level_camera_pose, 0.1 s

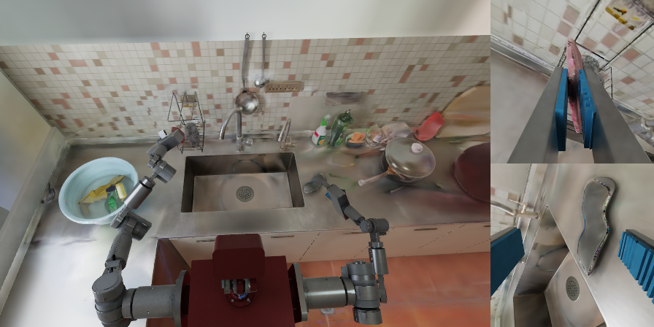R 410 1117 610, -24 50 83, 46 81 -36, 74. L -335 933 794, 0 51 86, 85 -46 27, 8. Camera 1413, 1 83 56, 100 -1 0
R602779402476550583546581464074 L416733449500551586585454527008

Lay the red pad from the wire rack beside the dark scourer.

L434737445520543588587451503000
